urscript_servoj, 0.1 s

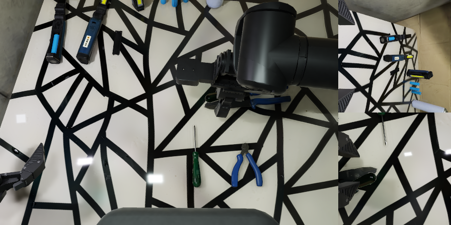R joints -85 -39 96 -115 -64 79 18, 378 -126 71, -1 2 -100, 99 -12 -1, 48. L joints 62 9 49 -155 30 36 -31, 270 338 171, 80 -22 -56, -27 -96 -1, 108. Camera 145 2 846, 25 1 -97, 0 -100 -1
servoj([-1.4828, -0.6778, 1.6744, -2.0154, -1.1169, 1.3755, 0.3083]) # right
rq_move(143) # right
servoj([1.0747, 0.1571, 0.8511, -2.7095, 0.5190, 0.6334, -0.5488]) # left
rq_move(0) # left

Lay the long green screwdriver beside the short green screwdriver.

servoj([-1.5995, -0.6597, 1.8305, -2.0272, -0.9843, 1.2614, 0.4610]) # right
rq_move(146) # right
